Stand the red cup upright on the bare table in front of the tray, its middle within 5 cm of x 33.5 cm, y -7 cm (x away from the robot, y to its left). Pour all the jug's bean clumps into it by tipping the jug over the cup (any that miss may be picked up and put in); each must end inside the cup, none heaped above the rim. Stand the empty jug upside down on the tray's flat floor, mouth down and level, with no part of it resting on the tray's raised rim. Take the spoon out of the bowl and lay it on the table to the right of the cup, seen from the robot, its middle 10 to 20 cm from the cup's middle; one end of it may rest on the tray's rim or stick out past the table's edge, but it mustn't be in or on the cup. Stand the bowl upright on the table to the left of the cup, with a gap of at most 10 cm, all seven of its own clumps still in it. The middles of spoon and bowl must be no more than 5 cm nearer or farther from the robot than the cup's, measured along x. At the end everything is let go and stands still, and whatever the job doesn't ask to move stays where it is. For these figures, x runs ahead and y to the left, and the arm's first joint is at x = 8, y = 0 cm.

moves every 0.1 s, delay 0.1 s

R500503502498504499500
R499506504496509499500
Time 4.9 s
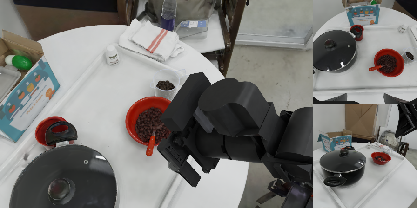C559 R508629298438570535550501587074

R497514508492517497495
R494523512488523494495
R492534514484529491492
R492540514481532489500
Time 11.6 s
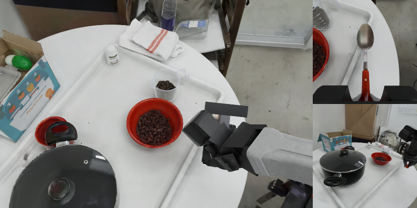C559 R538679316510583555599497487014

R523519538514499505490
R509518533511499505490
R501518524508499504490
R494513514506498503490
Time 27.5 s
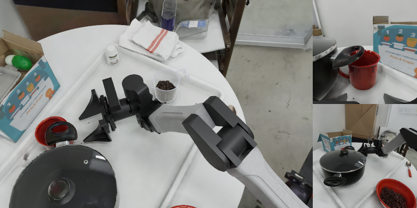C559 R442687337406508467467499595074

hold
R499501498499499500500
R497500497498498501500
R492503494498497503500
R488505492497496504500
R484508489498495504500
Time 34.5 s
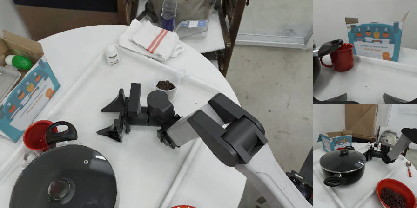C559 R453690346400504505505502600074

R528498503497506484500
R528495504496510480500
R522491503494514476493
R518490501493517474493
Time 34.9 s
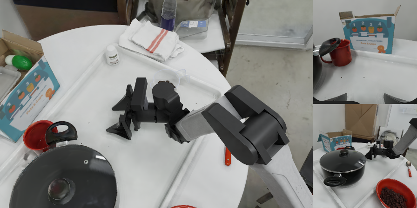C559 R462687347402518512513506599072

R516492500492519473494
R516498494490518471500
R514503492489518470490
R512502495489518470500
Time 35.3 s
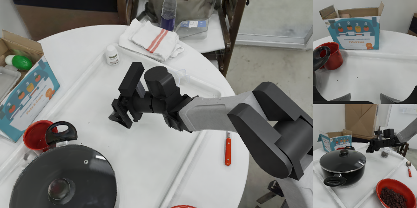C559 R465677349412540527532507594060

R506497501491518472486
R500492503492517474495
R494491505494515479487
R491498504495512483500
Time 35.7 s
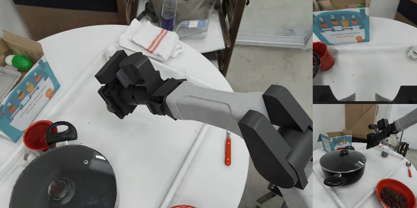C559 R464668351428559538549503587043

R493518501494508486492
R495535498493504488500
R500543494492502489500
R500538494494501492500
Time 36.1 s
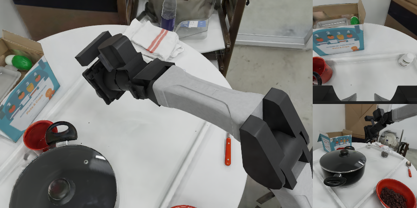C559 R460660354435562544556499583036

R498529494496500494500
R494522496498499497500
R493521497498498498500
R492520497498498498500
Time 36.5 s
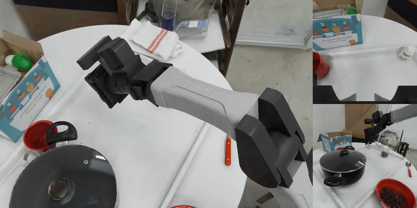C559 R462664353439566543557499582036

R493519497498498498500
R495514497
R498506498
hold
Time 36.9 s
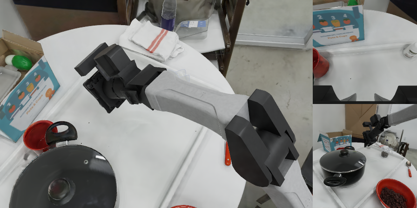C559 R460670352440569541556499583036

R499495502
R499496502
R500497502
R500498501
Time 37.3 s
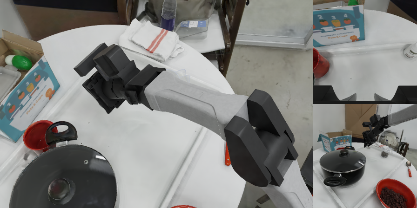C559 R460669352440569541556499583036

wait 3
R494497499501497504500
R489495498502493507500
R483498493503487512494
R481502488504481516494
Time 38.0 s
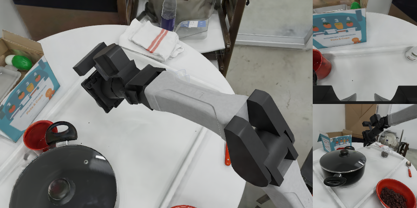C559 R458669352436566539553501585035

R482507482504476518489
R481501481505474521500
R480493484507473524488
R479491485508472525500
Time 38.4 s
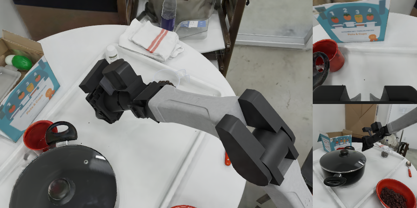C559 R454678345422558523534509594020

R480494483507472525488
R482503480506472524500
R485516477504472521493
R489525474502472519500
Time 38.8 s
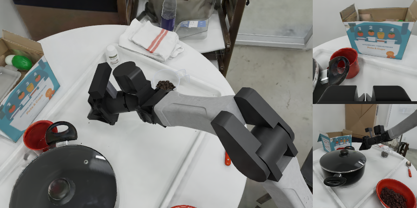C559 R448675340407537504507509599006

R491525472502472518492
R490518473502472519500
R487509476503474520500
R485501479504475520500
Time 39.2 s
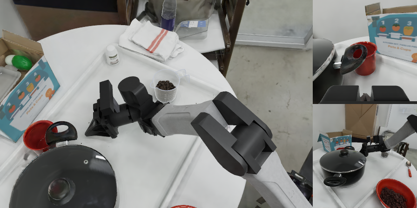C559 R445686332405523479480510598000

R487498483504479518500
R489499484503482515500
R493501487502487510500
R496504490501491506500
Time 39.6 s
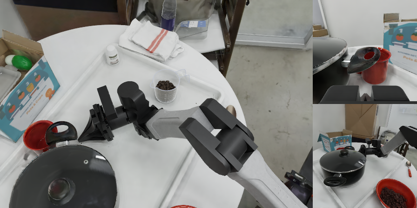C559 R440687328408508461461502592000

R499503493500495503500
R499502495500497502500
R500503496
R500504496
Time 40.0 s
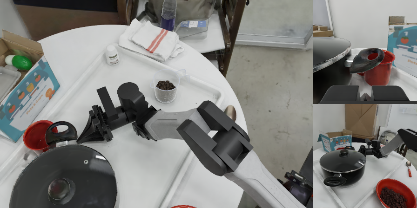C559 R440687327410505457457500590000

R500505497
R500505496
R500505497
R500503497
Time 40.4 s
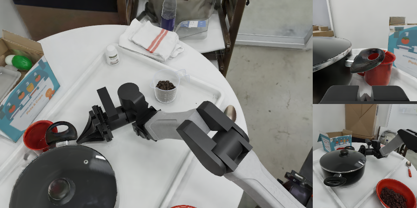C559 R440688327410504456456499590000

R500501498
hold
hold
hold
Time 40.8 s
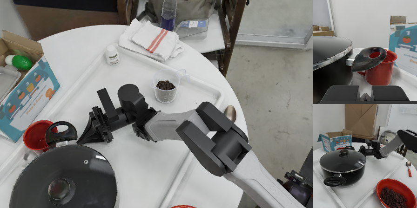C559 R440688326410504456456500590000

hold
R499501499499500500500
R497501498498499500500
R492503495498498501500
R488505493498496501500
R484506491498496501500
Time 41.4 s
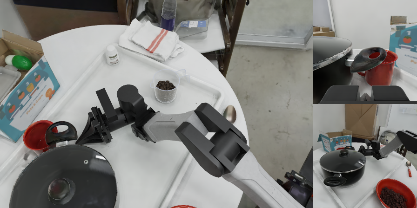C559 R439689326411503455455500589000

R483507490498496501500
R483505491498497500500
R485504492
R487503495
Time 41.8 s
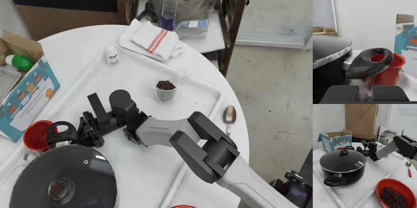C559 R433690322413500451451499587000

R488503497498500498500
R490504501498501497500
R493506504497502497500
R495507506497502496500
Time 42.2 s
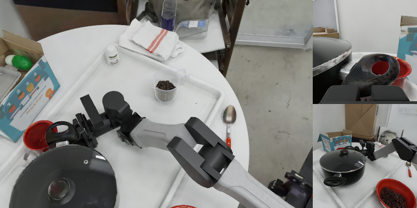C559 R429689321414500449449497586000

R496507508497503497500
R496507509497503497500
R497506509498503497500
R498505508498503497500
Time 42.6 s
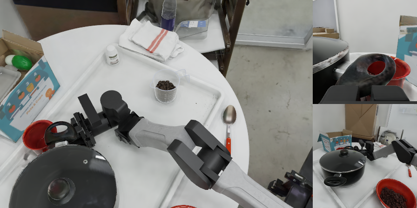C559 R427690322414499449449497586000

R499504507498503497500
R499504507498503497500
R499504507498503498500
R499503507499503498500
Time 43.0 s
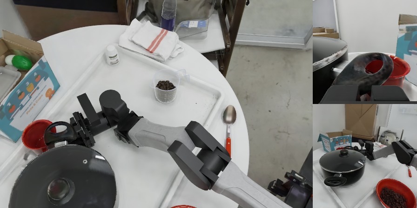C559 R427690322414500448448498586000

R500503507499503498500
R500503506499503498500
R500502504
R499500502
